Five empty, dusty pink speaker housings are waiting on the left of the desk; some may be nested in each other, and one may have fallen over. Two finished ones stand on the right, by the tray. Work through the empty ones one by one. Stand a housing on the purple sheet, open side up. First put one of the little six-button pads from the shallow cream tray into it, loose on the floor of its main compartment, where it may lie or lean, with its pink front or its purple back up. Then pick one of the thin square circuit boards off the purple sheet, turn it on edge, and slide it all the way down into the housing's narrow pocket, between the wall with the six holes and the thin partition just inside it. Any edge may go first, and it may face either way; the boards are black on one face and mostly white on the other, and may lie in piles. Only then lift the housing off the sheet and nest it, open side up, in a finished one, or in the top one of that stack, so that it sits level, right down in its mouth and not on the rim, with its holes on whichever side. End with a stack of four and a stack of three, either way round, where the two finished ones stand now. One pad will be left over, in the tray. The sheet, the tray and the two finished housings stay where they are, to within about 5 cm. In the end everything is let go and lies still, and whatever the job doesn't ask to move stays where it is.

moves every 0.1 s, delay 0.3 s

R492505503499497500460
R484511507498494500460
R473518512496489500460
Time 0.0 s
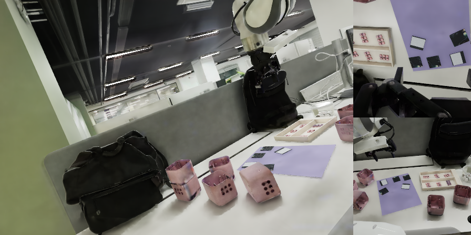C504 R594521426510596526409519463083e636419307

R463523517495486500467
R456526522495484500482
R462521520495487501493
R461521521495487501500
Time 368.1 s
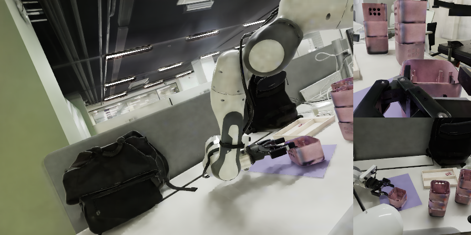C504 R593576422600500491491501400064e570487364

R512484502500499527472
R515491500499500530472
R517497498499500530486
R516500497499500530500
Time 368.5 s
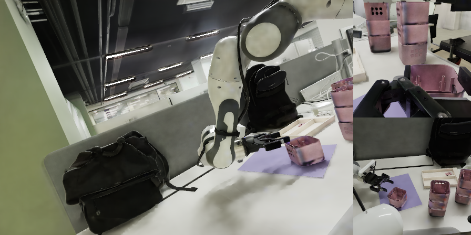C504 R592570424599511492491502400057e573478363

R514502496499500530500
R512502495499500530500
R510501496499499530500
R509500496499498530500
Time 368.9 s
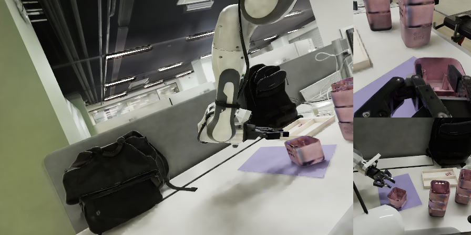C504 R595569427592538491490501401036e582459363

R508499496499498530500
R508499495500498530500
R507499496500498530500
R506498496500497530500
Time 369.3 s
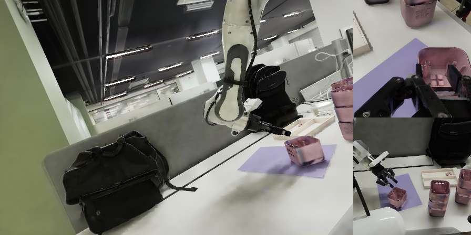C504 R597570429577563491488500401036e593446361

R506498496500497529500
R505497496501497529500
R505497497501497529500
R504497497501497529500
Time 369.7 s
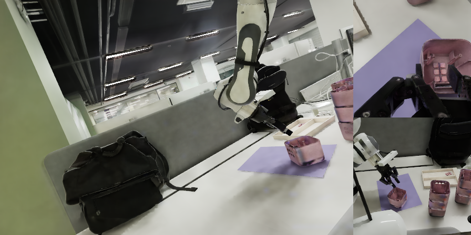C504 R599571431556582492488498401036e605436358

R504496498502497529500
R504495499503497528500
R504495499503497527500
R503497497503496520500
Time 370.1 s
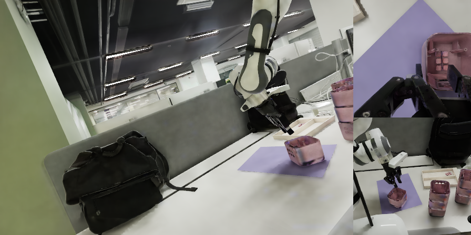C504 R601572432530595492487496401036e615430355

R502500496503496512500
R499503496502496507500
R495505495502496505500
R495506497502496504500
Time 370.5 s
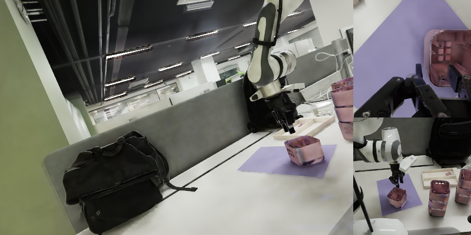C504 R603572434506600493488494401036e622428354

R498505498502496503500
R499504499502496502500
R500503500501497501500
R499502500501497501500
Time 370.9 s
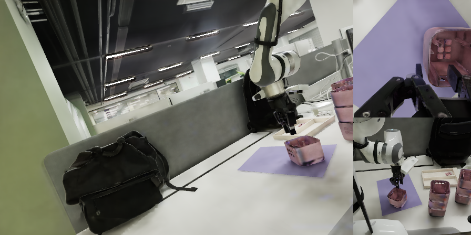C504 R602573433501600494488494401036e623427354

R499502500501497501500
R499502500501497501500
R499502500501497501500
hold
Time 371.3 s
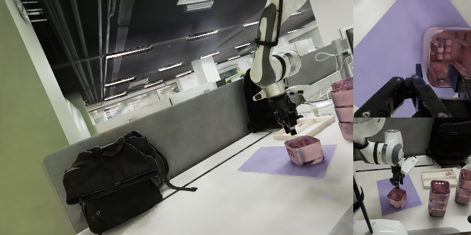C504 R603574433501600494489494401036e623427354

hold
hold
hold
hold
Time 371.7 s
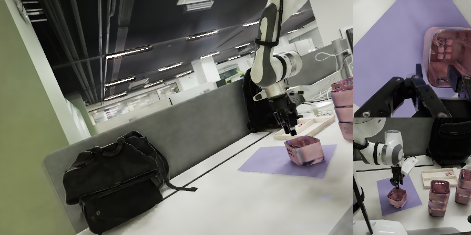C504 R602574432500600495491495401036e623427354

R501504501
R502509502
R502515503
R502520503500499500500
R502523502
R501524502
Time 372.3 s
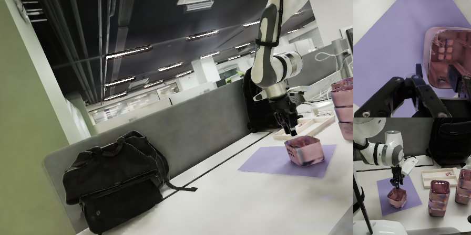C504 R603575433500600496491496400036e623428355

R500522502
R499519503
R499513503
R499507502
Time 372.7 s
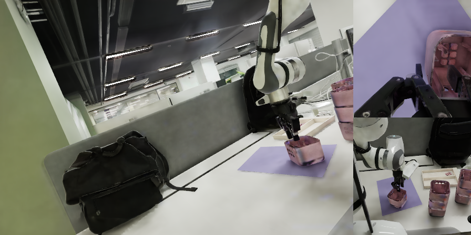C504 R603581432500600496492496400036e622430359

R499503503500500500486
R499500504500500500486
R499500504500500500486
R499500504
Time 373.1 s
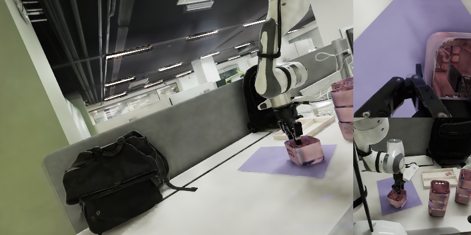C504 R603585432500600495492496400036e621432361

R499500504
R499500504
R499500503
R499501502
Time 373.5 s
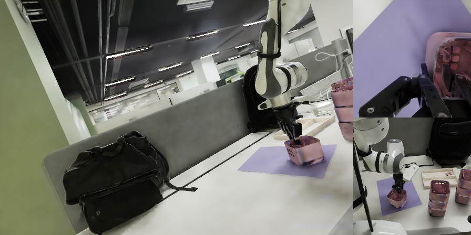C504 R603585432500600496492496400022e621432361

hold
hold
hold
R500500500500500500478
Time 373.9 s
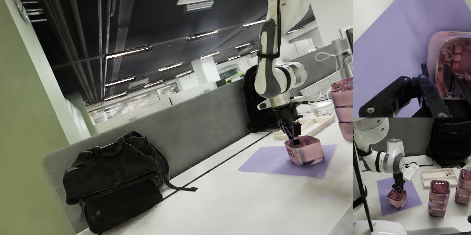C504 R603585433500600496492496400022e621432362

R500499499500500500478
R500499499500500500478
R500499499500500500493
hold
